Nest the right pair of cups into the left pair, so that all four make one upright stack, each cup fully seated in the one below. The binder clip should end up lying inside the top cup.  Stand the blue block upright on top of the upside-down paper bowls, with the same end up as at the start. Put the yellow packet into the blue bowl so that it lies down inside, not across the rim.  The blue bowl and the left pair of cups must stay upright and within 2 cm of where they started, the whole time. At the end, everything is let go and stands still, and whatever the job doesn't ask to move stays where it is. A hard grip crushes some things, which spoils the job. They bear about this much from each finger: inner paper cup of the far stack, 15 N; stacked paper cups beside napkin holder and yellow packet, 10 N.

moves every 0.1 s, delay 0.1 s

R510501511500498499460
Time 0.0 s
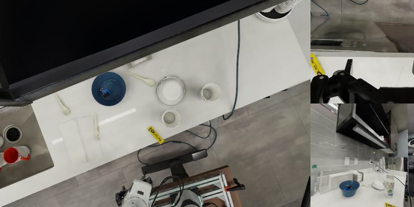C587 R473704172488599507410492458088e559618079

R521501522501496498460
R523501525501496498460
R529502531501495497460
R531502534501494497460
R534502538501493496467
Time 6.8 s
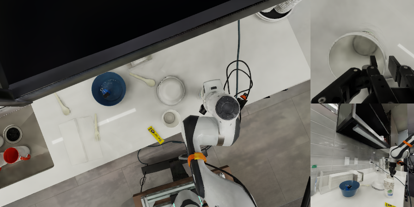C587 R559723262509599514446517418025e541610145

R500506497
R500501496
R500500496
R500500495
R499500495500499500481
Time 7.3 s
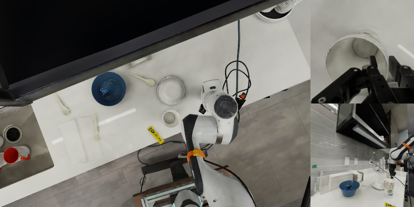C587 R559725263510599514446517418025e541610147

R499500495500499500481
R499499496500499500483
R499498497500500500493
R499498497
R499498498
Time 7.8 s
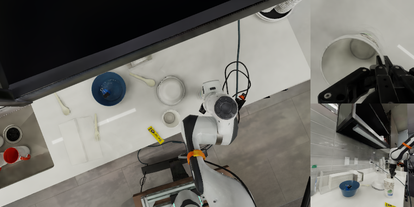C587 R559726262509599514446517417006e541610146

hold
hold
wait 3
R500499501502500498500
R501497502505500496500
R501496502507500495500
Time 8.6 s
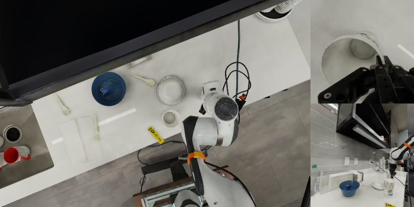C587 R559725262510598515447518417006e541610145

R500495500508501494500
R499493498507501496500
R499492498505501497500
R500489498503501498500
R501487499
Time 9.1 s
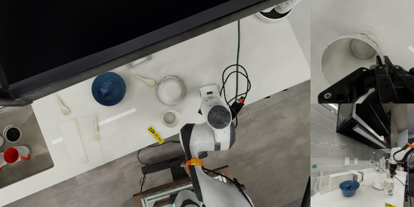C587 R559723262515596523448527419006e542609142

R501478499
R501470499
R494457493
R487446488498501500500
R476440482497501501500
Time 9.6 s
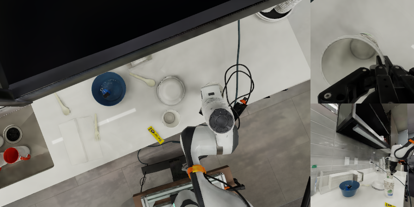C587 R558715262515596525449529419006e543607136

R469439477497501501500
R462445472496502501500
R458450468496502501500
R459463469496502500500
R461473470496502500500
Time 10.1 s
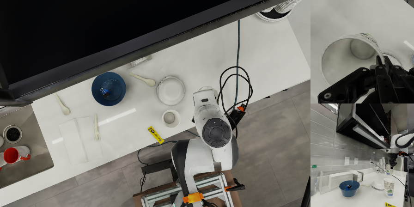C587 R544695253513596523448526419006e545606122

R466482473496502500500
R466491473496502500500
R465496472496502501500
R465500471496502501500
R464501471496502501500
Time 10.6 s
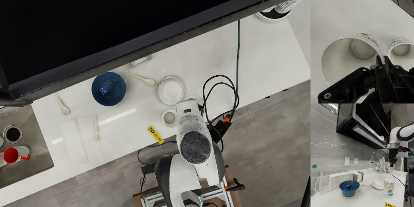C587 R530689244513597520448524418006e545606115

R466501472497502502500
R470500475497502502500
R475500478497502502500
R482500483497502502500
R485500485497502502500
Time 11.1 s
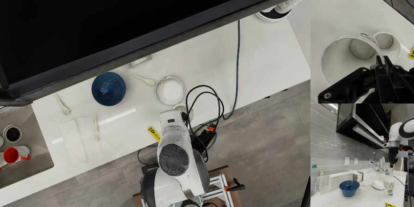C587 R518689237512597519448523418006e545606111

R487500487497502502500
R488500488497502502500
R488500488497502502500
R488500489497502502500
R488500489497502502500
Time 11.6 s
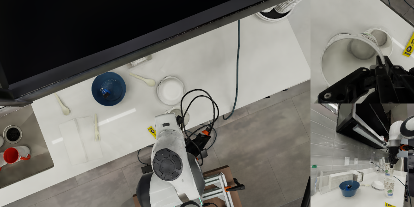C587 R514689234512598519448522417006e546606109

R489499489497502502500
R491499490497502502500
R493499492497502501500
R495499493497502501500
R496499494497502501500
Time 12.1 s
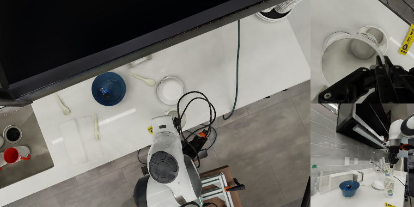C587 R512689232511598518448521417006e546606109

R497499495498502501500
R497499495498502501500
R497499496
R497499498
R498498500
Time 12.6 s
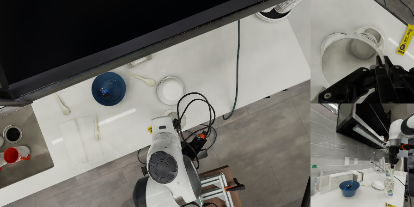C587 R511690231511598517447520418006e546606109

R499498501
R500498502
R500499502
hold
hold
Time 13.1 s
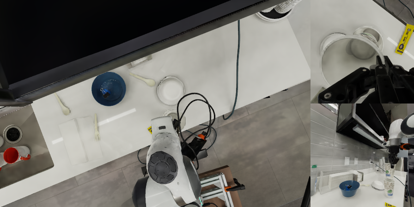C587 R511689230511598516446520418006e546606109

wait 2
R500511504501500499500
R501521507503500498500
R501532507503500498500
R501540507503499498500
R503533505503499498500
R504531505503499498500
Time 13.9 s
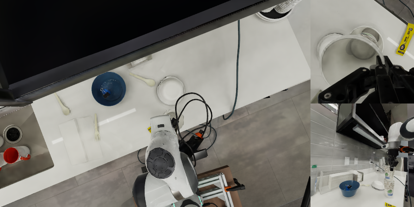C587 R510696231511598516446519418006e545606111

R505527505504499498500
R505525505504499498500
R506521504504499499500
R506519504504499499500
R506517504504499499500
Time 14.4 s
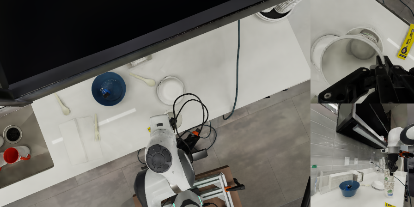C587 R510704231511598516446519418006e544606114

R506516504503499498500
R506515504503499498500
R505515505503499498500
R505515505504499499500
R505514505504499499500
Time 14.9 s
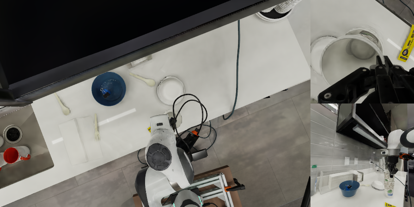C587 R510708231511598515446519418006e543605115

R506511504504499499500
R506508503503499498500
R506505503503499498500
R505505504503499499500
R505504504503499499500
R505504504503499499500
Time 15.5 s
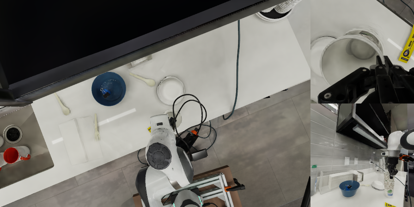C587 R510710231511598516446520418006e543605116

R505504503503499499500
R503504501
R501502500
hold
hold
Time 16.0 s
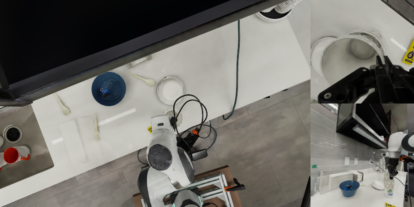C587 R511712232512598518447522418006e543605116

hold
hold
hold
hold
hold
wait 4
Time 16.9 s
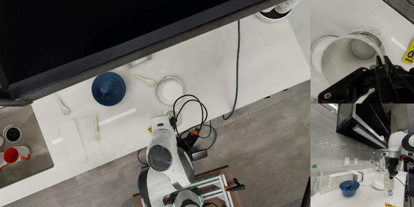C587 R511711232512597519447522419006e543605116

hold
R501505499
R501508499
R501510499
R500511501
R499512502
R499513503
R499511503
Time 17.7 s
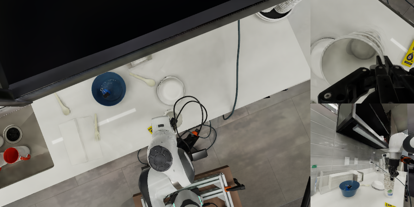C587 R511714231512597519447522418006e543605116

R499509504
R498506504
R498505505500500500516
R498504504500500500516
R499504504500500500513
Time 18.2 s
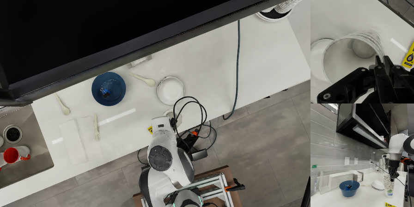C587 R511715231512597519447522418012e542605116

R499504504
R499503503
R499501503
R500500502
R500498502
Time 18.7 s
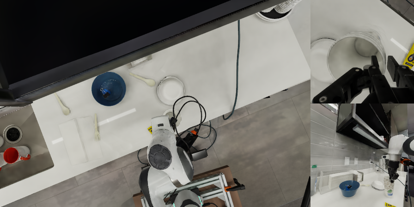C587 R511717232512598519447522418021e542605117

R500498502
R500498502
hold
hold
hold
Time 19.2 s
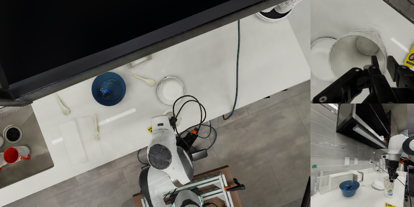C587 R511716232512597519447523419021e542605118

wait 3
R499487497
R497475494
R488468495500501501531
R478465496501502503531
R465476500501504507528
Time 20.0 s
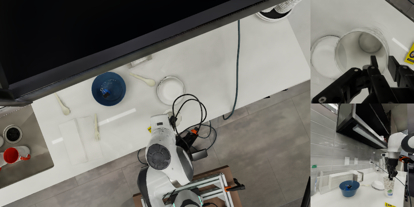C587 R510711234513597520446524419028e542605117

R456489504501506509519
R458499505500506509511
R455505510500506510500
R452508515500506511500
R450509518501507511500
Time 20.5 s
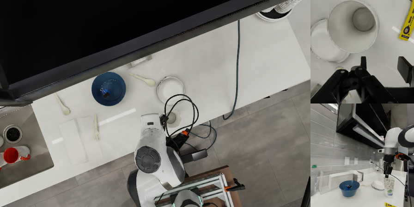C587 R498707236506597523440522423051e540605119

R448509520501507511500
R447509520501507511500
R447509520501507511500
R447508520502507511500
R447508520502507511500
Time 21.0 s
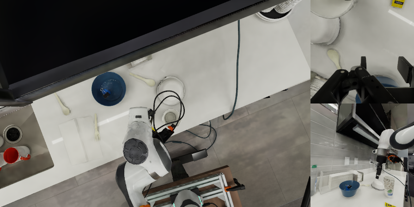C587 R481709243498597525432517429052e535606128

R447507519502507511500
R447507519501507512500
R447507520501507512500
R448507520501507511500
R449507520502507511500
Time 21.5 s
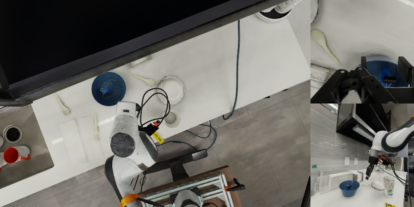C587 R464712250489595529425511435052e529608138

R451507519502507510500
R456506517501506510500
R462505514501505508500
R473503510500503506500
R477502508500503506500
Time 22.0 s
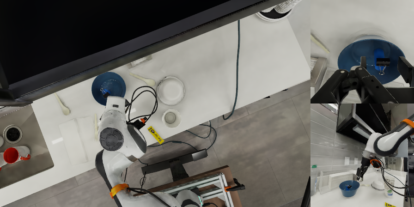C587 R450714257483593533419506441052e524612146

R479501506500503505500
R480500505501503505500
R480500504501502505500
R482501503500502504500
R484501503500502504500
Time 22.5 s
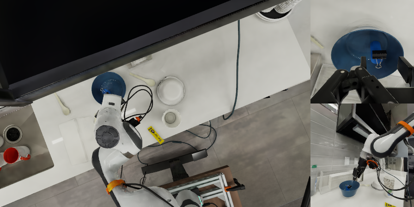C587 R445715259480592534418503444052e522614149

R485501503500502504500
R485501503501501504500
R487500502500501503500
R490500501
R492499500
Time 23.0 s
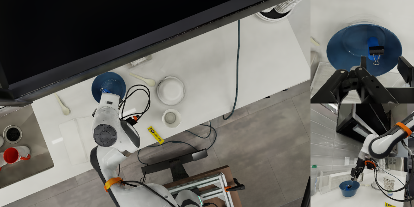C587 R442715261479591535417502445052e520615151

R493499499
R494499498
R494499497
R495500497
R496500498
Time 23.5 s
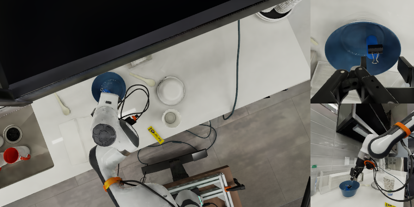C587 R440715261478591535417501445052e520615151

hold
hold
hold
hold
hold
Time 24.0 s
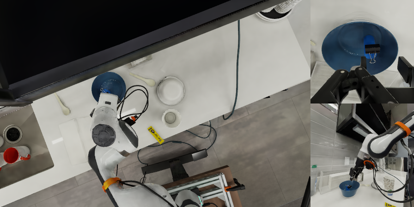C587 R439715261477591535416500445052e520615151

hold
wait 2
R499510505501498500500
R498520510501496500500
R497530514500495500500
R496534516500495500500
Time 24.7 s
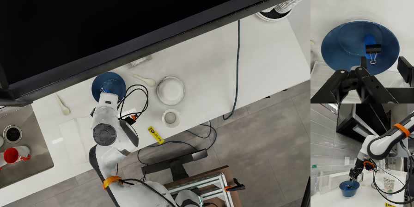C587 R439718262476591535417500444052e519616153

R495531517500496500500
R495525515500496500500
R495516511500497500500
R495511509
R495508507
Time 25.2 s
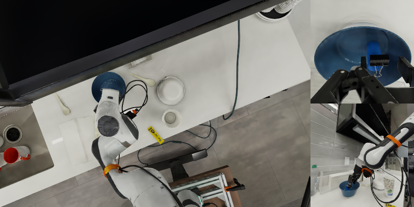C587 R438729266476591534419500441052e515621159

R496507506
R496508506
R497508505
R497509505
R497508505
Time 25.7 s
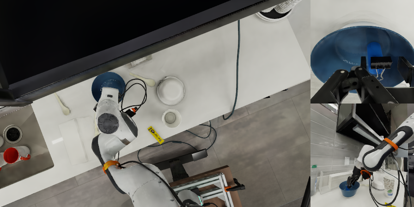C587 R437732267475591534419500441052e514623162

R498505504
R498502504
R499500503
R499499502
hold
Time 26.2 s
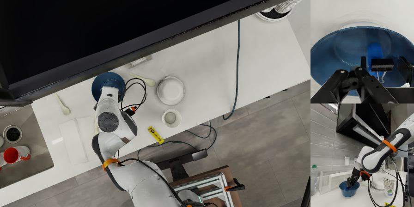C587 R436734268475591534419500441052e513624163

hold
hold
hold
hold
hold
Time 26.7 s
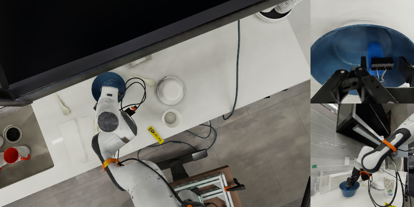C587 R436734269475591534420500440052e513624163

hold
hold
hold
hold
R501500500500500500460
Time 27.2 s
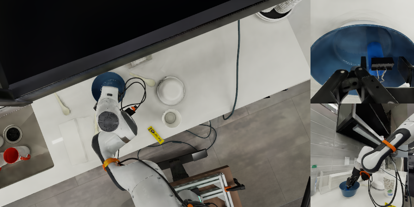C587 R436734269475591534420500440052e513624163

R501500500500500500460
R501500500500500500460
R501500500500500500460
R500500499500500500468
R500500499500500500468
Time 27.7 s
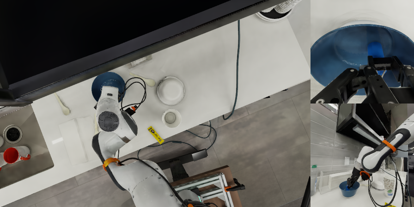C587 R436734269475591534420500440032e514624163

R500500499500500500468
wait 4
R501488500
R501476500
R511462496498500498490
R522451490496500497490
R535456484494500496490
R544466478493500496490
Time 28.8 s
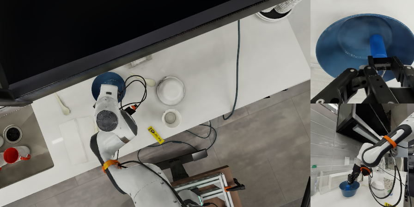C587 R438725270476591533420501440032e516622161

R547479474493500496490
R548488470492500496490
R548490468492500496490
R547489468492500497490
R548487468492500497490
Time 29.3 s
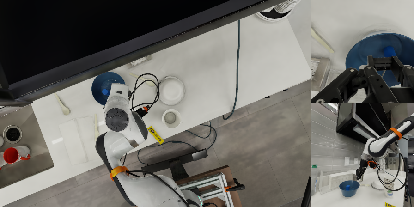C587 R454718266482594527420502440032e523615153

R548487467492500497490
R548487468493501497490
R548487468493501498490
R548487468493501498490
R547487468493500498490
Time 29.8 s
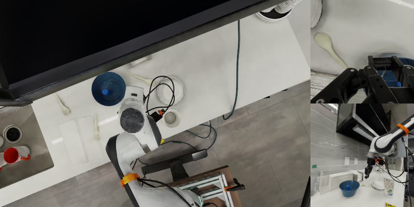C587 R471715259487597521420502440032e528611146

R547486469493500498490
R546486469492500498490
R544486469493501498490
R544486470493501499490
R544487469493501499490
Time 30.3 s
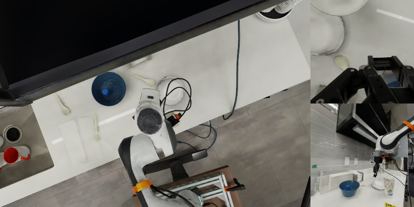C587 R489711252493599513420503440032e533608138

R544487470493500499490
R544487470493500498490
R541488472494500498490
R536489474495500498490
R531490477496500498490
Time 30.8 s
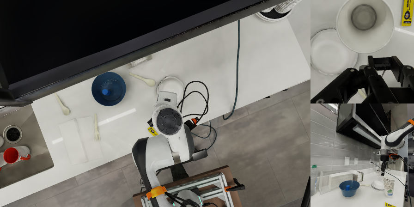C587 R505708246497600506420501440032e537606132

R521493481497500499490
R517494483
R515495484497500499490
R516495485
R515494486
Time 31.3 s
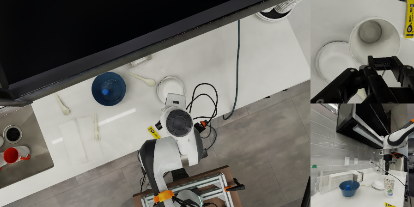C587 R512706242499600503420501440032e538606128

R514494487
R513494486498500500490
R512494486
R512494486498500499490
R509495487
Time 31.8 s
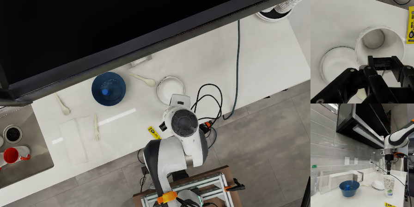C587 R516705241500600501420501440032e539606127

R506496488
R504497489
R503497490
R503497490
R503497492
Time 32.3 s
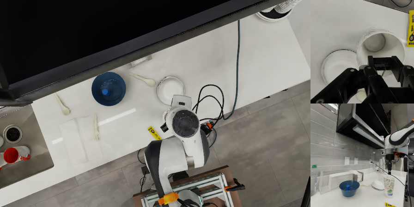C587 R518705240501600500420501440032e539606126

R502497494
R500498496
R499500499
R498501500
R498501501
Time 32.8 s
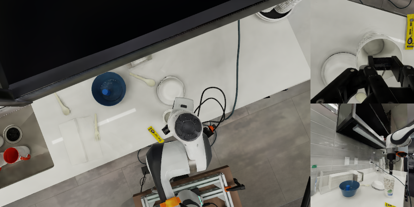C587 R519704237501600500420501440032e540605124

R498501502
R498501502
R499501502
R499501502
R499501502
R499501502
R499501502
R499501502
R499501502
R499500502
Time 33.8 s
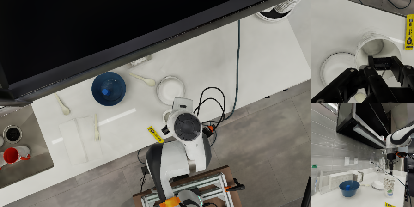C587 R518704237501600500420501440032e540605124

R499500502
R499499502
R499499502
R499499502
R499499502
R499499502
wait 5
R499510499
R499519498
R499528498
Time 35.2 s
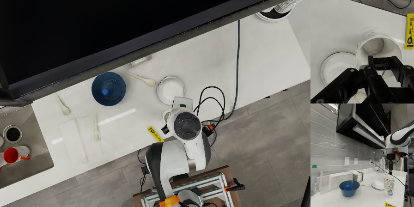C587 R518705238501600500420501440031e540606125

R500533496
R500526495
R500523495
R500520495
R500519495
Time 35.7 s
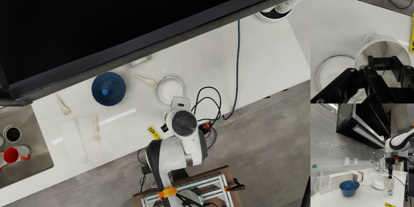C587 R518714239501600500420500440031e539606129

R501515495
R501513495
R501512495
R501512495
R501512495
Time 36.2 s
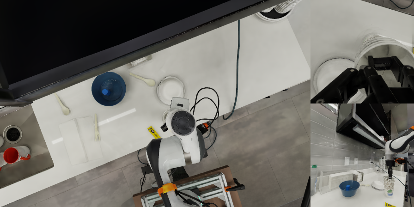C587 R518718239501600500420500440031e538606130

R501513495
R500512495
R500509495
R500506495
R500504495
